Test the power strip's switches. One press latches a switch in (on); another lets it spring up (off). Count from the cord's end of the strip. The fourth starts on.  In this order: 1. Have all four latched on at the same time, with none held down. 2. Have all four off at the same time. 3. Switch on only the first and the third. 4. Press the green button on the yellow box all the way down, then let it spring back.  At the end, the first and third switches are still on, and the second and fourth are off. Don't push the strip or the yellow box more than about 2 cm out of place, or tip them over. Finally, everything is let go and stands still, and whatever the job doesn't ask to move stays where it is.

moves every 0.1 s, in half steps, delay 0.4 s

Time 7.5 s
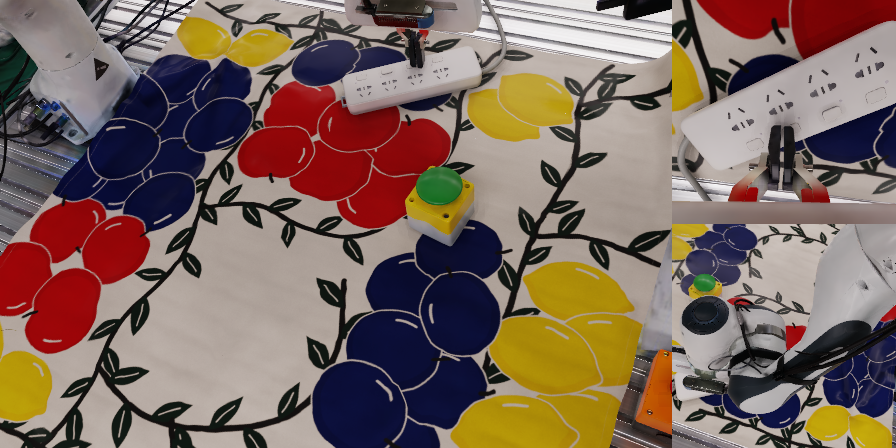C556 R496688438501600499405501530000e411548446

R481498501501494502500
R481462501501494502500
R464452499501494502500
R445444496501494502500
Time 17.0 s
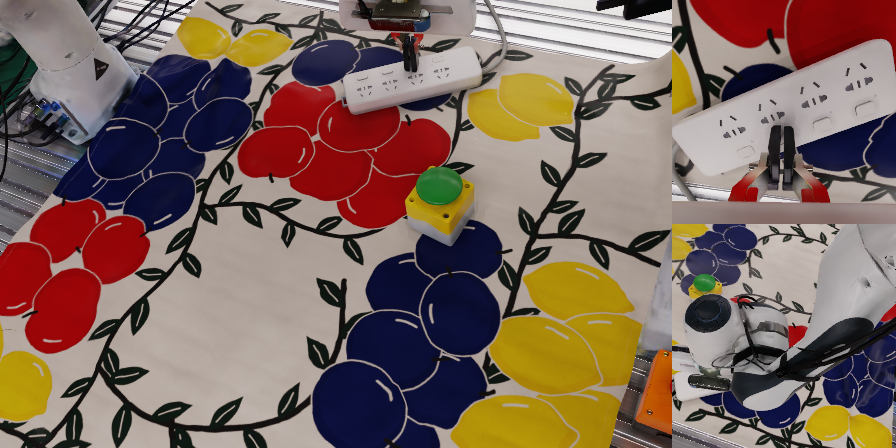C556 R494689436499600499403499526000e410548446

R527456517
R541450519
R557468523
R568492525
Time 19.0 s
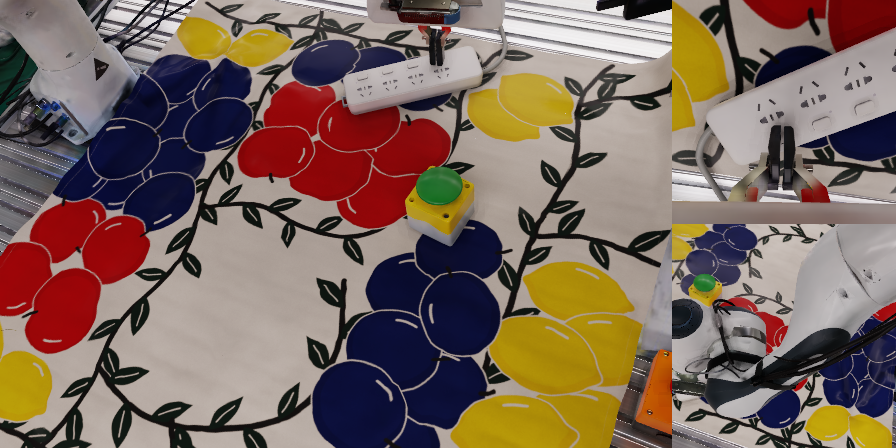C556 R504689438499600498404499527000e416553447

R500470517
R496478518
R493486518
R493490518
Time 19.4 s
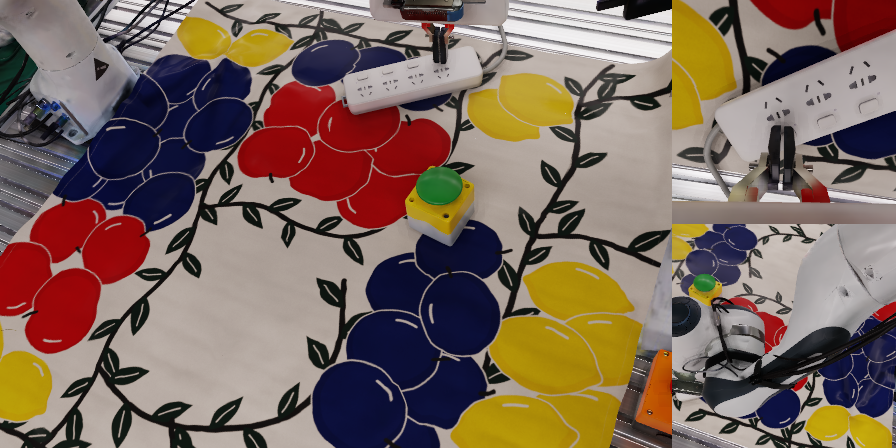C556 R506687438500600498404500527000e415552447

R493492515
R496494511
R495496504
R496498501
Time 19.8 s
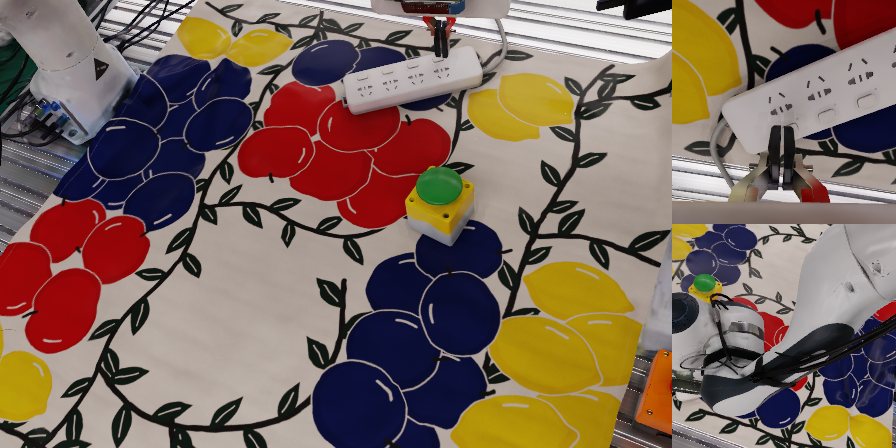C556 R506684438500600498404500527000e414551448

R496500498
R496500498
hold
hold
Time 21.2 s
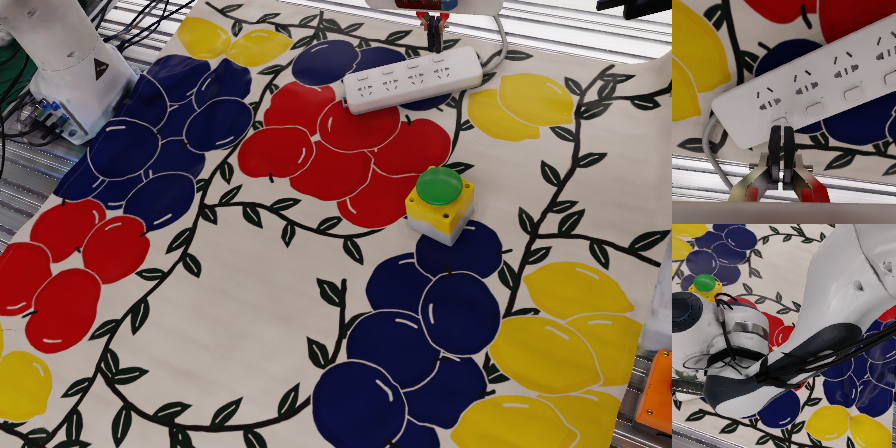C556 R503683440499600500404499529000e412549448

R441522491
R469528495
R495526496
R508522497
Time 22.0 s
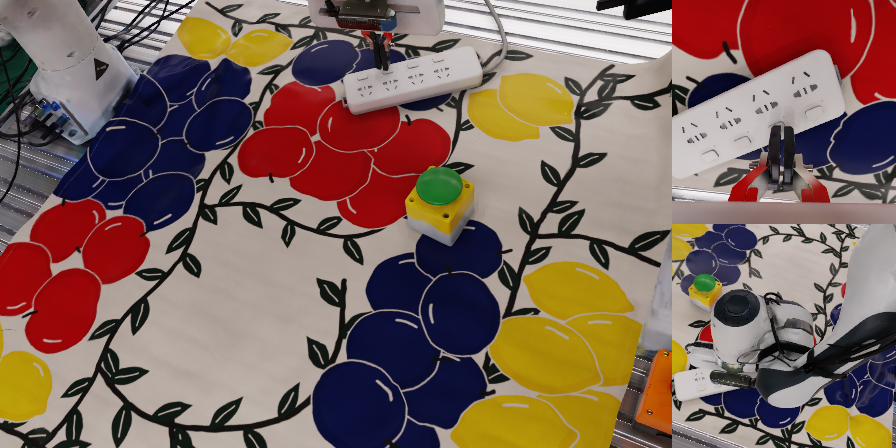C556 R483686437498600500404498529000e403542447

R517536500
R517536500
R517538500
R517538500
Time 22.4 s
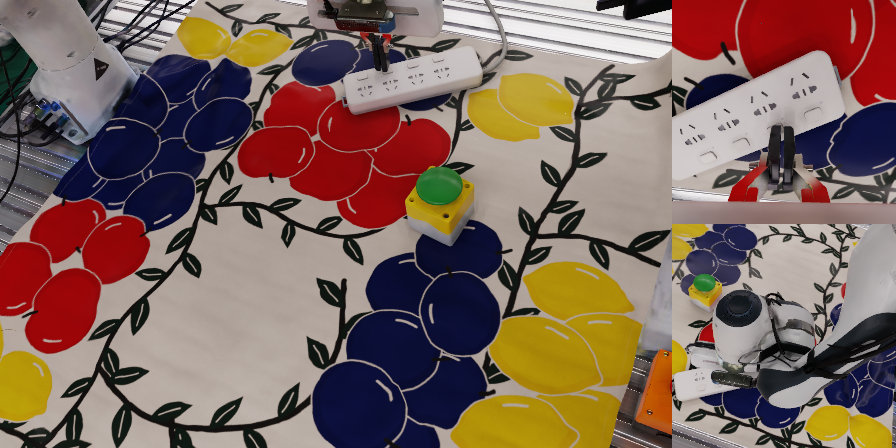C556 R482687437499600500404499529000e403542447

R517502500
R517464500
R537454503
R554448505
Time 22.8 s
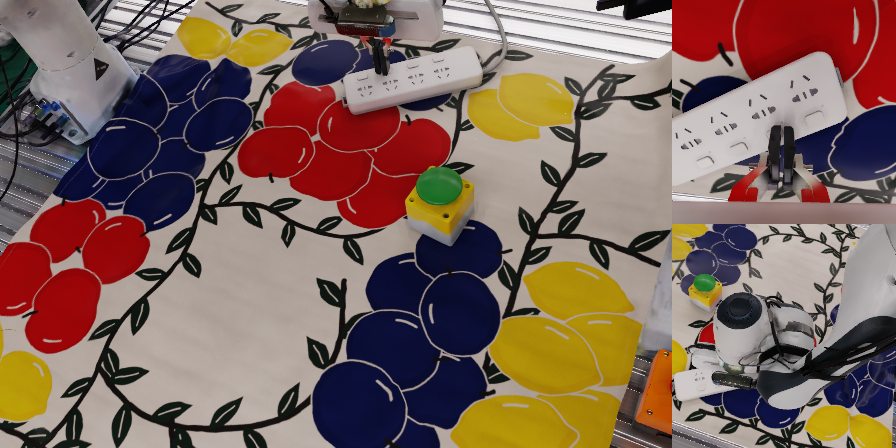C556 R482689437499600500404499529000e404543447

R578458507
R595476507
R608494508
R610520508
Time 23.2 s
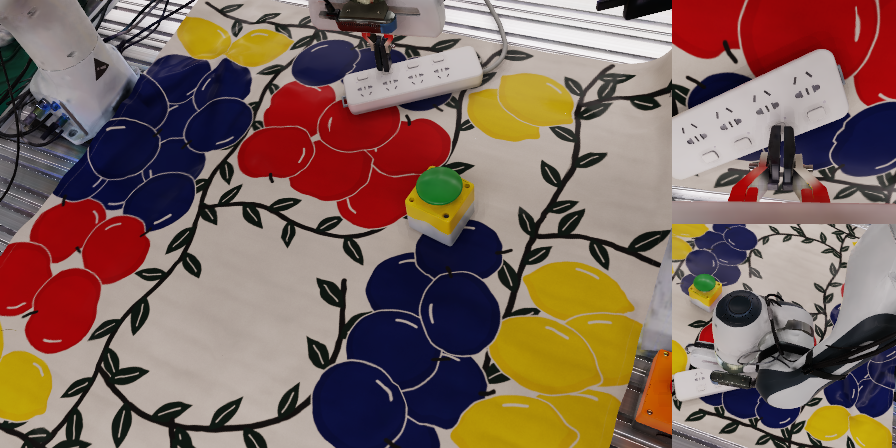C556 R484686437500600500404500529000e404543447

R610544508
R585562507
R559570506
R538562504
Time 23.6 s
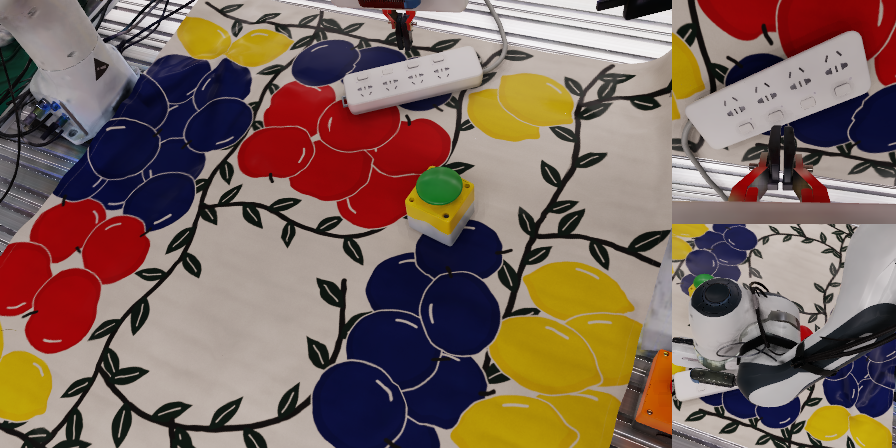C556 R492679439501600502404500528000e403542447

R528550501
R527536503
R527530503
R527530503
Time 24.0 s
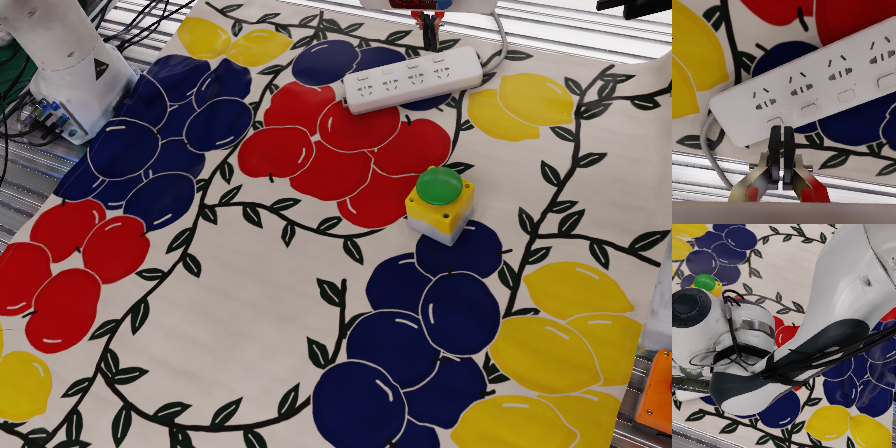C556 R503683440500600501404500527000e411549448

R527532503
R527536503
R527538503
R527540503
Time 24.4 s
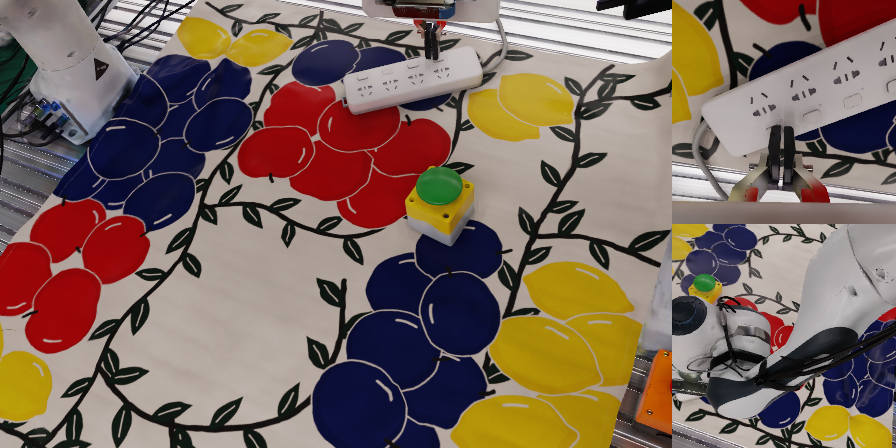C556 R503687439499600500404499526000e414551449

R527542503
R527506503
R527470503
R527464503
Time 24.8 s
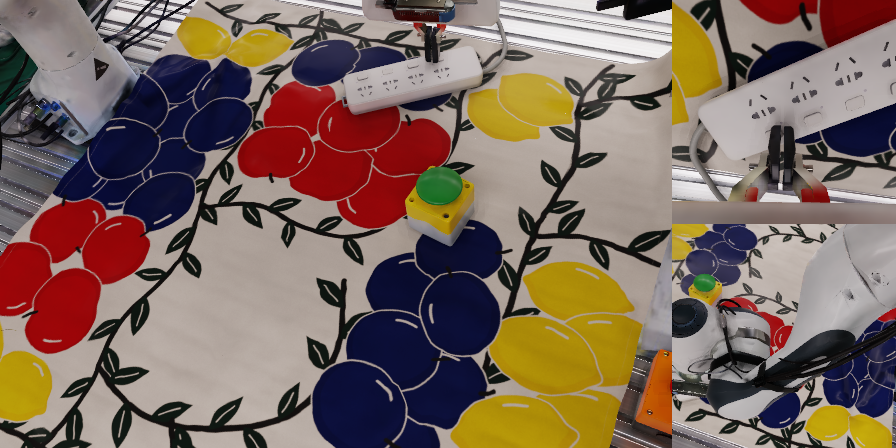C556 R503688439499600500404499526000e414552449

R520464503
R513474500
R509488498
R508498497
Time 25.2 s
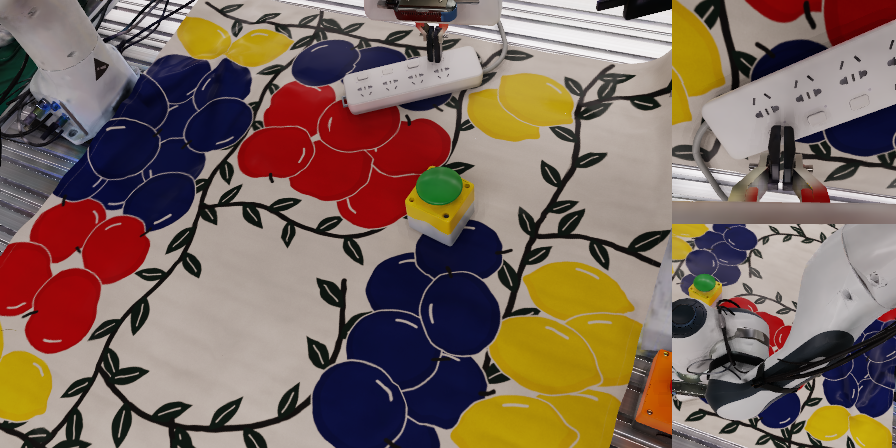C556 R504687440500600500404500527000e415552449

R508504497
R506504498
R508504497
R508504497
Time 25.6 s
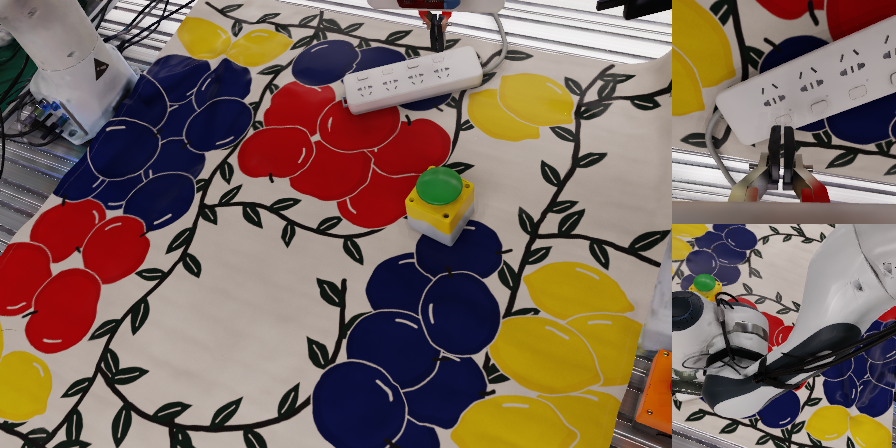C556 R505683440500600501404500527000e413550449

R508504497
R508506497
R505506496
R505508496
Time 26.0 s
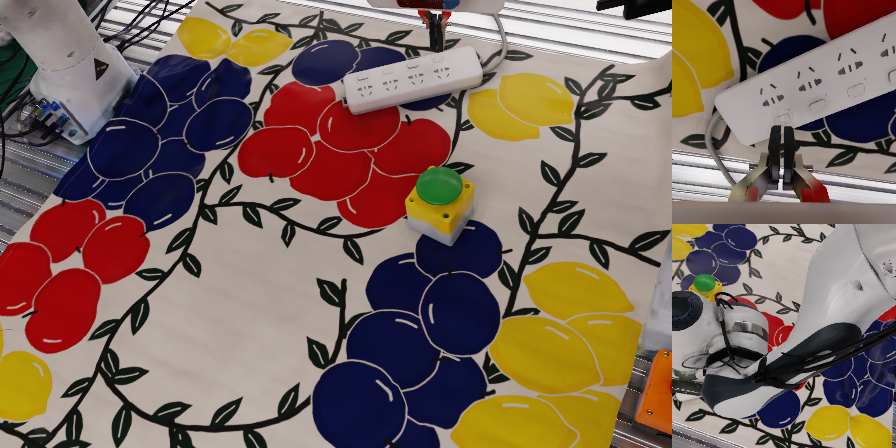C556 R505683440500600501404500528000e413550449

R503508498
R503506498
hold
hold
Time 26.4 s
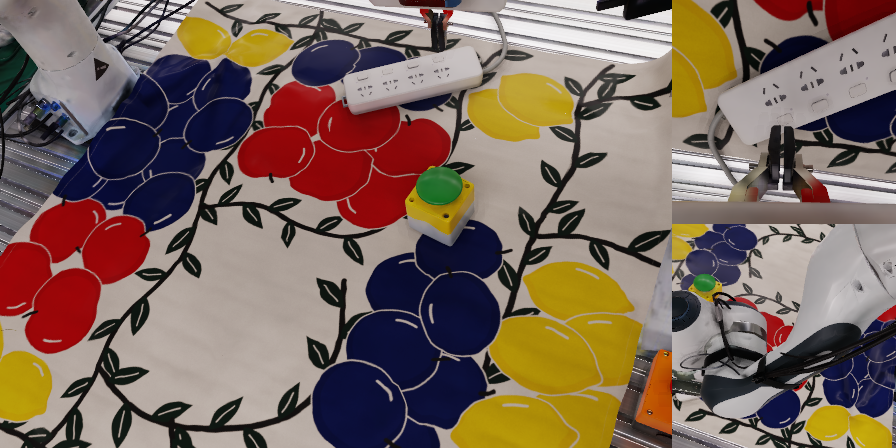C556 R506683440500600500404500528000e413550449

hold
hold
hold
R498498504
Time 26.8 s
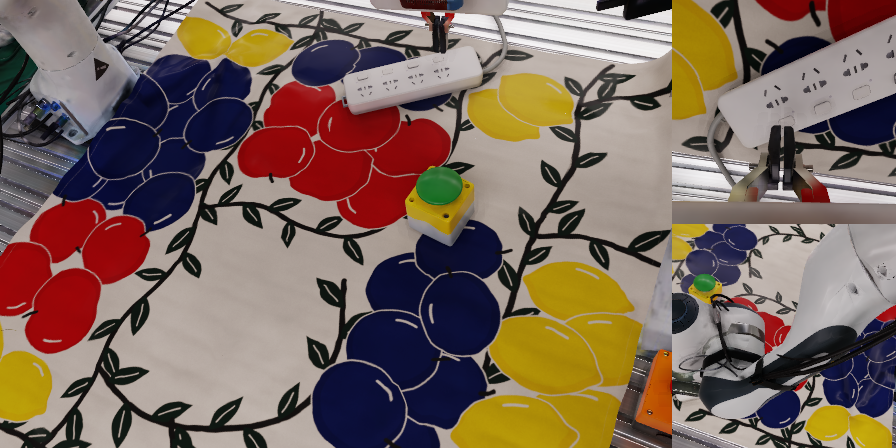C556 R506684440499600500404500528000e414551449

R498498504
R498498504
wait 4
R498482494
R497464490
R495442466
R491424444
R486424423
R483432410
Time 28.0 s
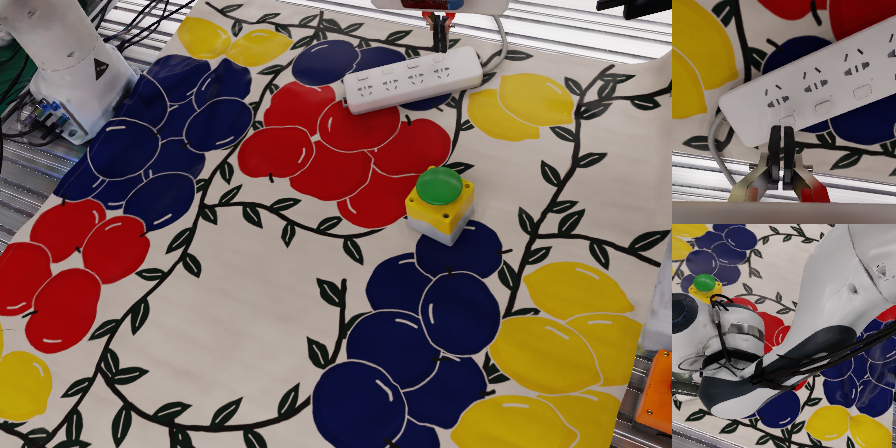C556 R507683440500600500404500528000e414551448

R482446411
R480460413501494502500
R481470414501494502500
R484474417501494502500
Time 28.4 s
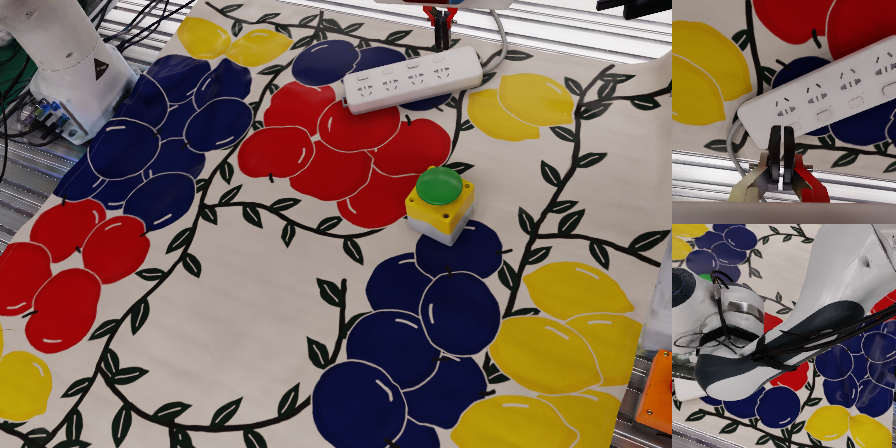C556 R507677434500600499404500530000e411548446

R484476415501494502500
R486476413503494500500
R487478415503494500500
R489480414
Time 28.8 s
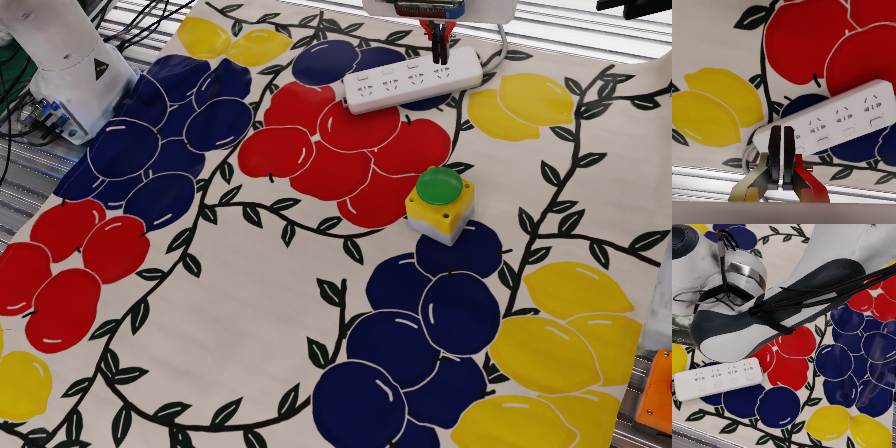C556 R505670418500600499405500530000e408545441

R490484413
R493488416
R494494415
R497500415
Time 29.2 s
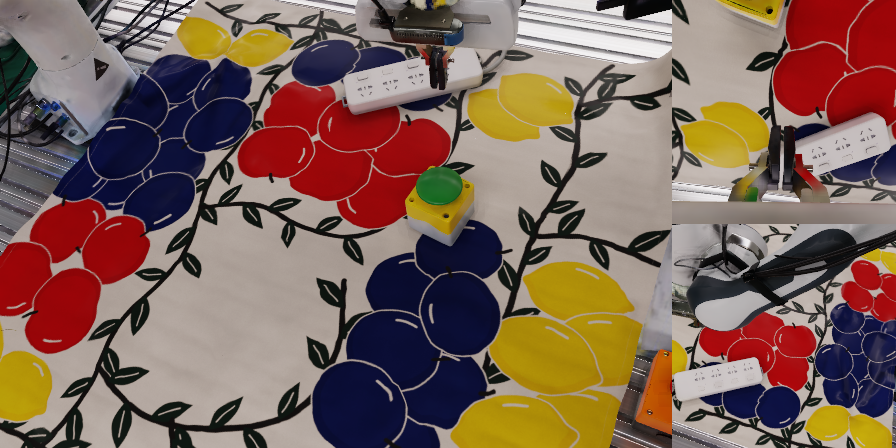C556 R503667403500600499404500530000e407545437

R501506417
R505512422
R509516434
R511516447504496499500
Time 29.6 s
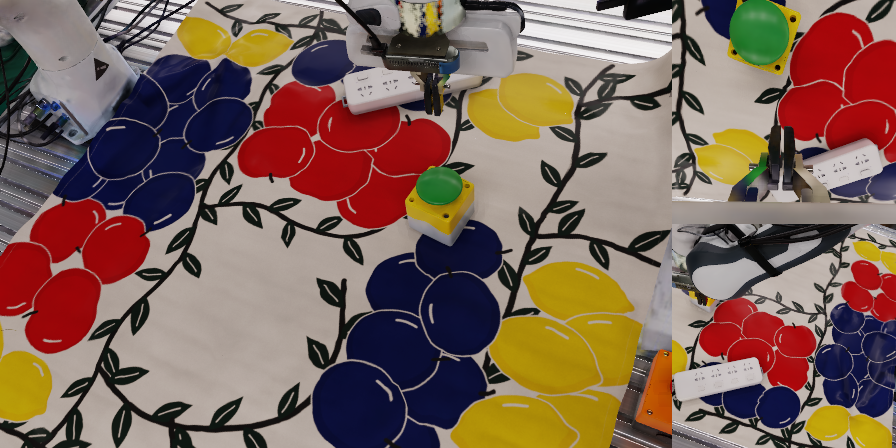C556 R500665389500600498404500529000e406546433

R512516459504496499500
R513512473506496498500
R512512479506496498500
R511510482506496498500
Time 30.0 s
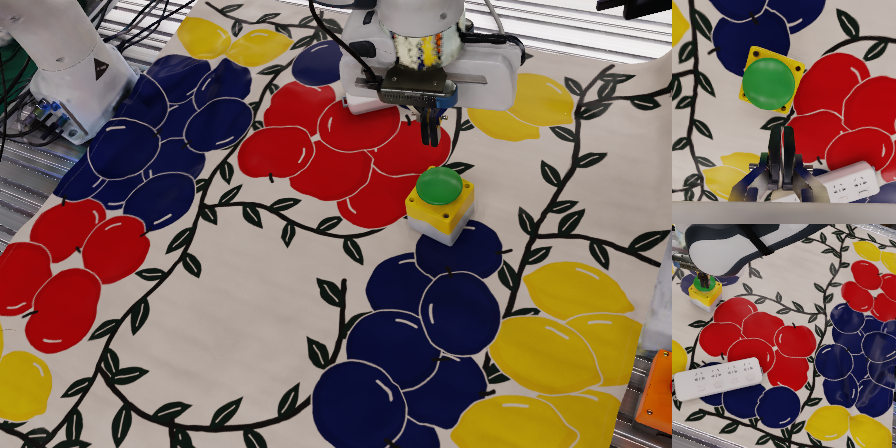C556 R498665377499600498404500529000e407547429

R511510482506498498500
R510512483506498498500
R510512483506496498500
R510512483506496498500
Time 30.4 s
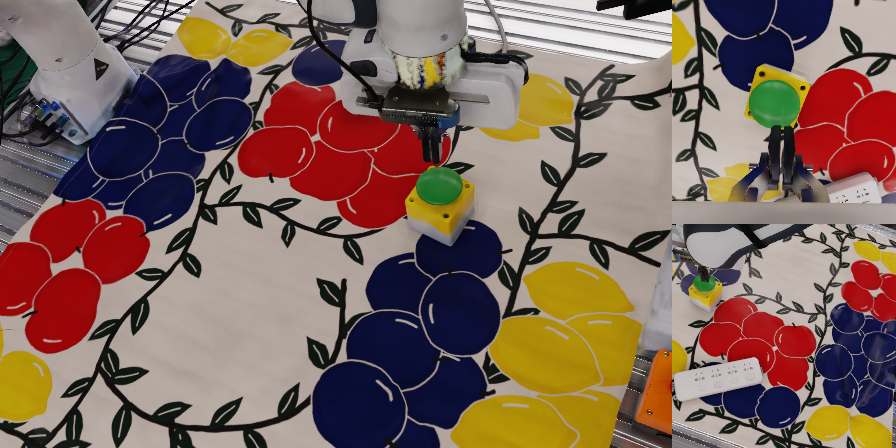C556 R498666372499600497404500529000e409549427

R510510487506496498500
R512510493506496498500
R512508499506496498500
R513506500506496498500
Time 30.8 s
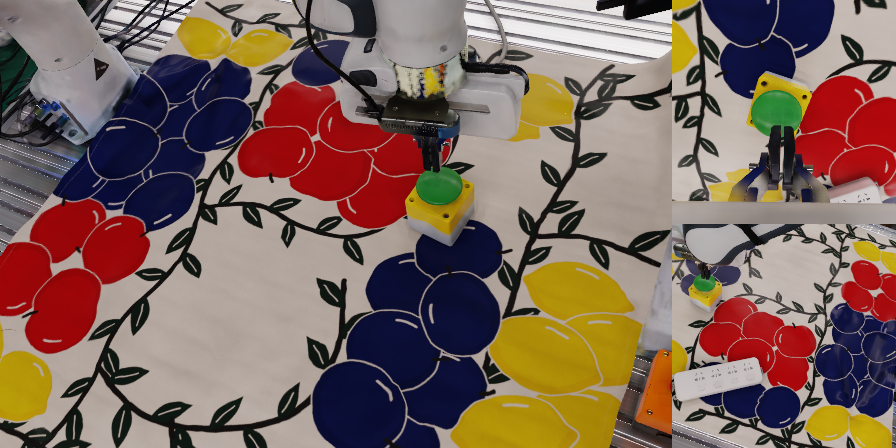C556 R498667369499600498404500529000e409550426

R511506502506496498500
R511506502506496498500
R510506500
R507506500
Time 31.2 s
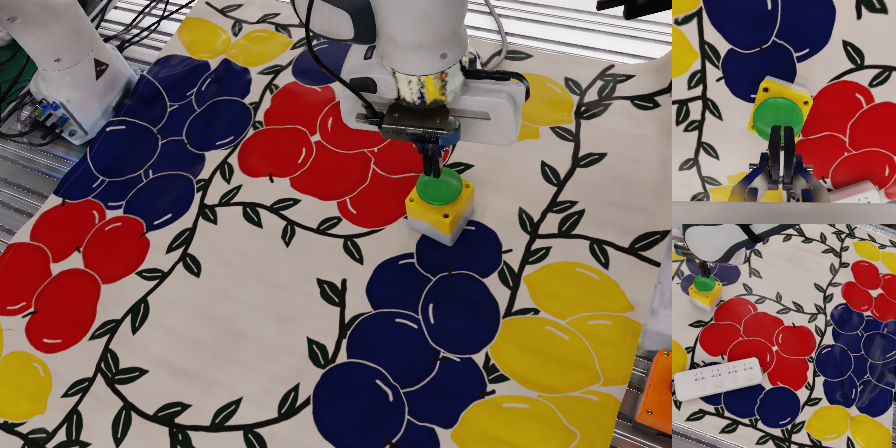C556 R498667368499600498404500529000e410551425

R506504501
hold
hold
R498496504
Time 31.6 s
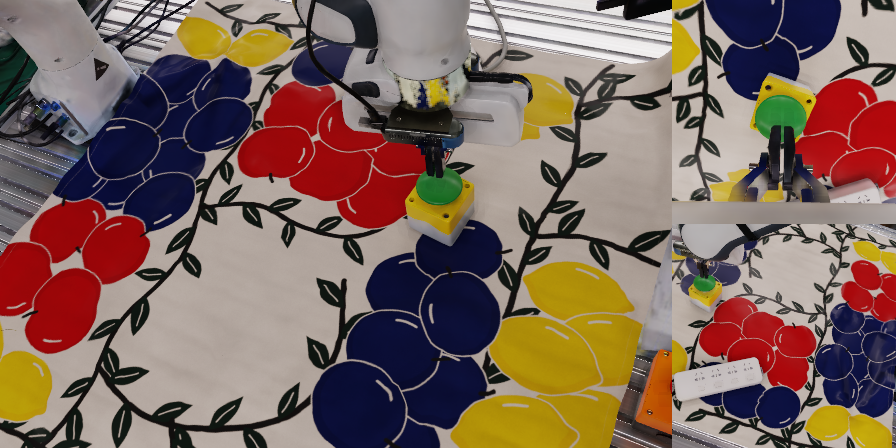C556 R499668368500600500404500528000e411551425

R497496502
R496498501
R496498501
R496498501
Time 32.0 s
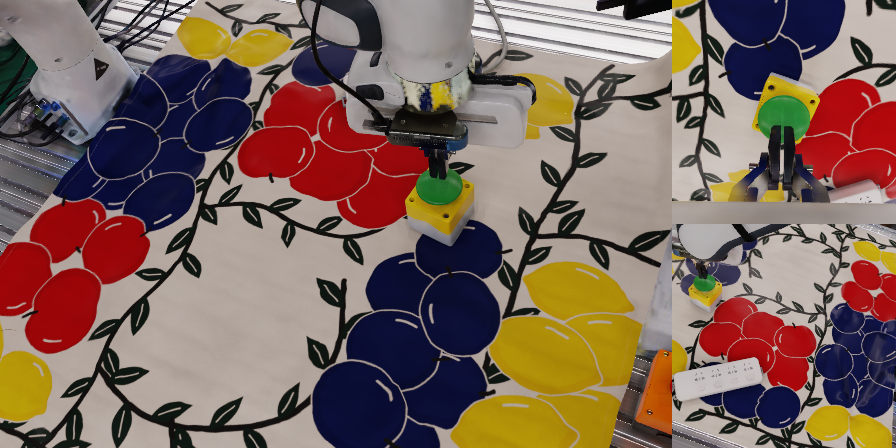C556 R500668368500600500404500527000e412552425

R497498502
R497498502
R497510502
R497520502
R496524501
R497530500
R502532499
R503526498
R505526496
R506526495
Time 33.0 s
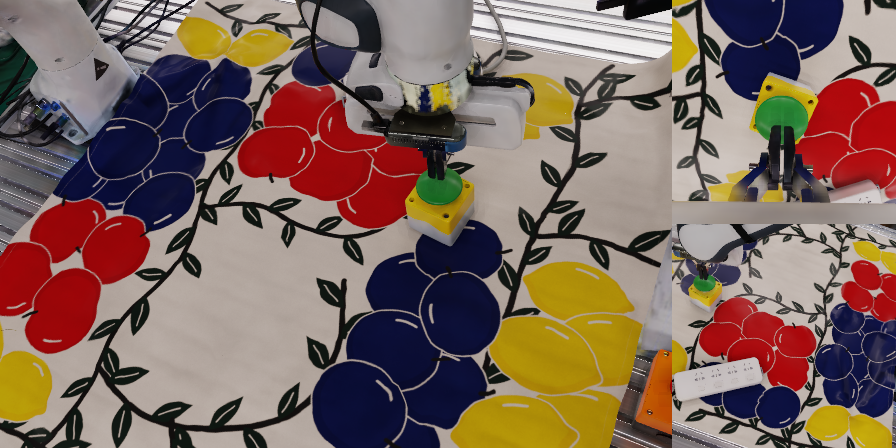C556 R499669368499600501404499528000e412552425

R508522497
R508524497
R508526497
R508526497
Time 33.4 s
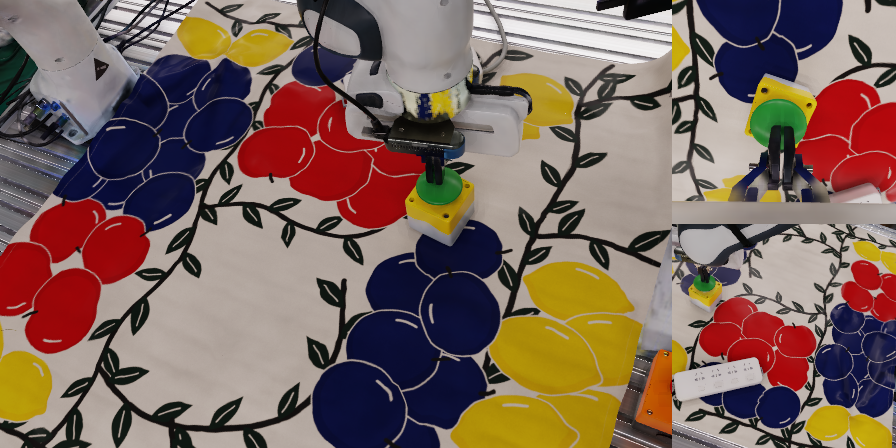C556 R499672368499600501404498528000e413553425

R506526498
R506526498
R506524498
R506524498
R506524498
R504522499
R502518499
R500516500
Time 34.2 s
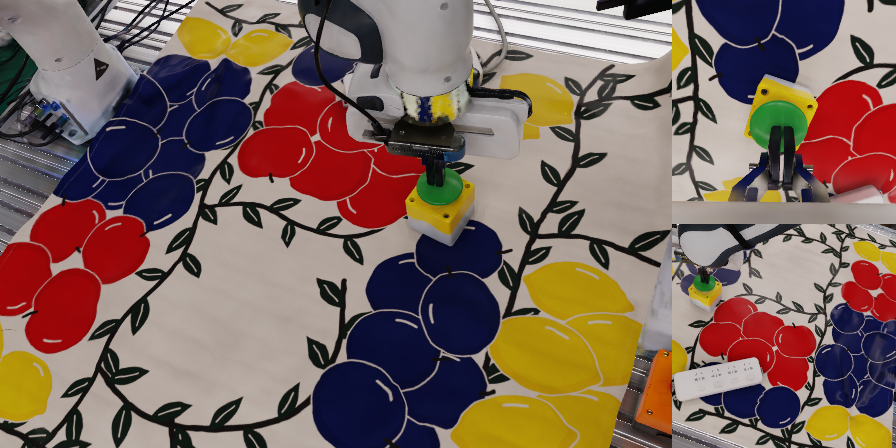C556 R499673368499600501404499528000e413554425

R500516500
R500516500
R500516500
R500516500
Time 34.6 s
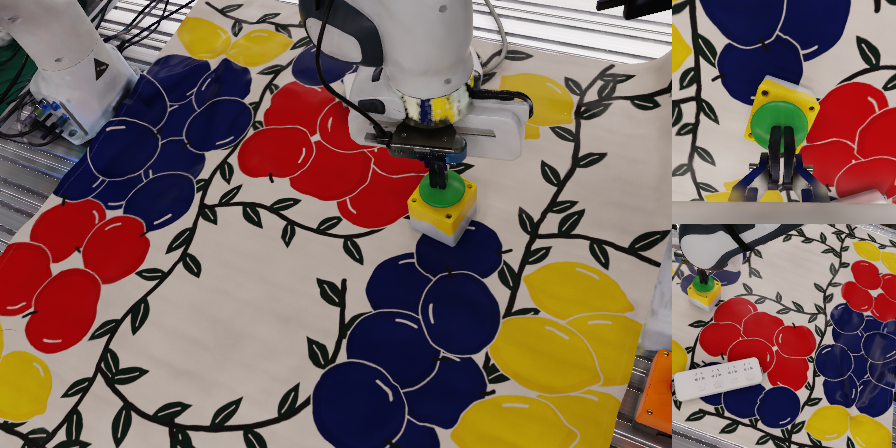C556 R500674368500600500404500527000e414554425

R500514500
R500514500
R500516500
R500516500
R500516500
R500496500
R500476500
R500446500500500500540
R500416500501500502540
R496390501501500502540
R491372502500500503540
R487374500500502503535
R483382497498502504519
R480406497496502505505
R480426497495502506500
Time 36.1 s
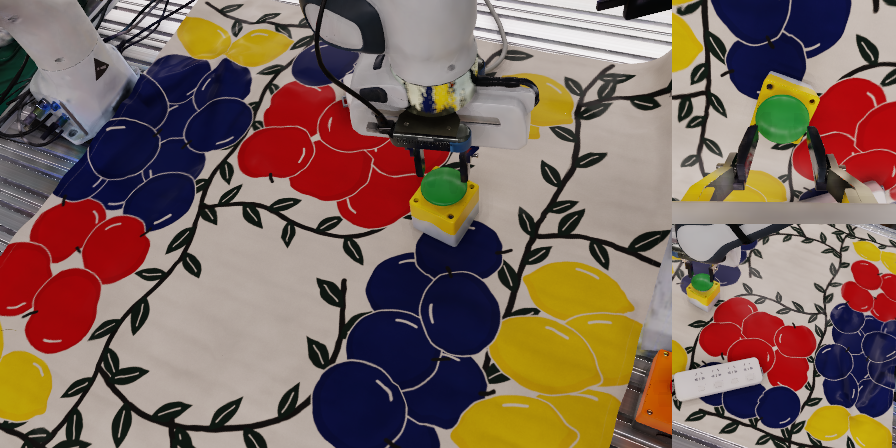C556 R501668368501600501404501527053e412552425

R483448497495502506500
R483462497496502508500
R483468497496502508500
R485468496496502508500
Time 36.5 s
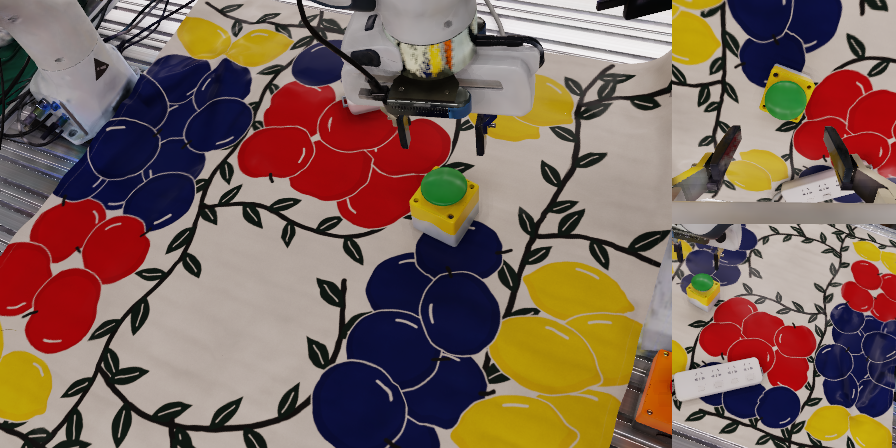C556 R502656368503600502404502527080e408548426

R486468495495502506500
R486468495495502506500
R488470497496504505500
R490476500
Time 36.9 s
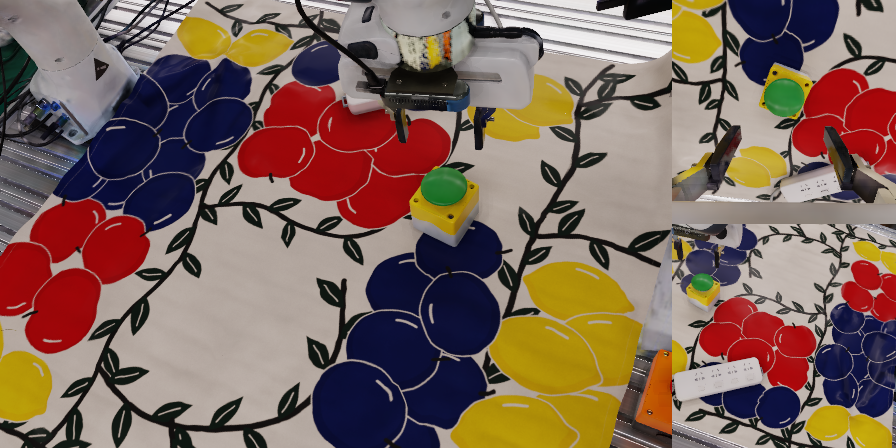C556 R501653368503600502404502527080e406547426

R493486500
R496496501
R498504501
R498508501
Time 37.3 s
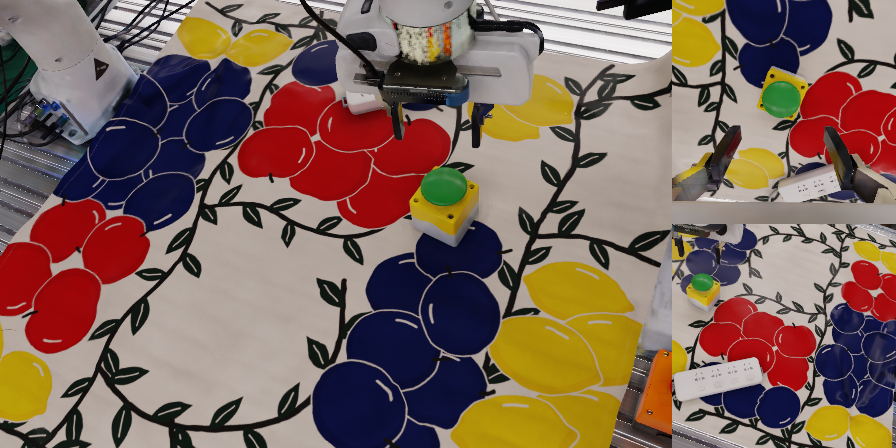C556 R500650368500600501404500527080e406547427

R498508501
R498508501
R500506500
R502504499
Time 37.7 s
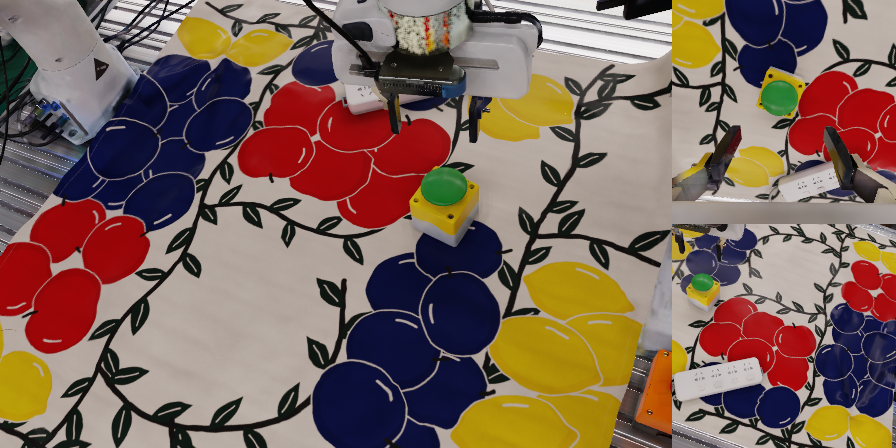C556 R500648368500600500404500528080e405546427

R503504498
R503502498
R503502498
R503502498
R503502498
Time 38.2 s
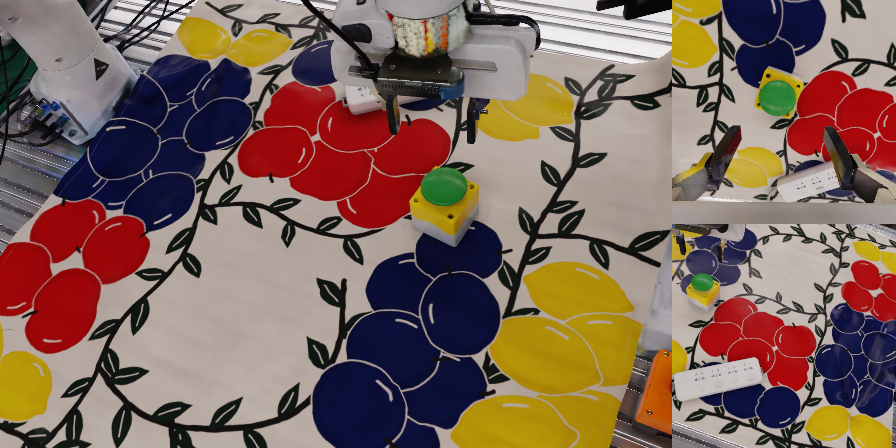C556 R499649368499600501404499528080e405546427

R503502498
R503502498
hold
hold
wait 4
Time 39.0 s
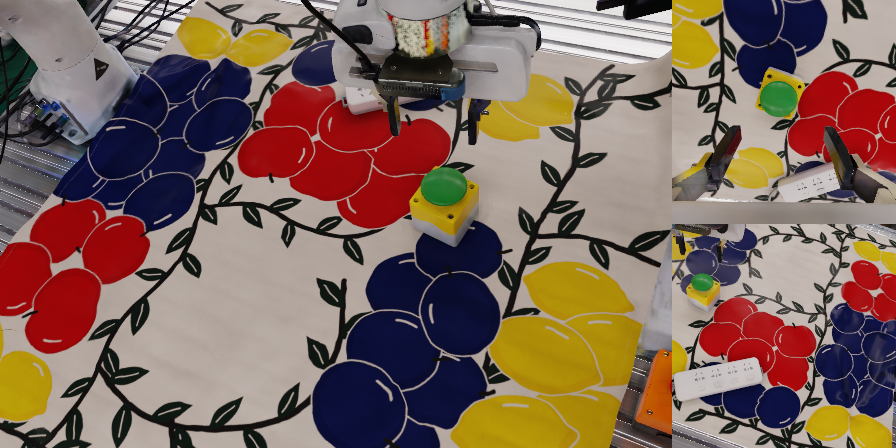C556 R499649368500600500404500528080e405546427

done
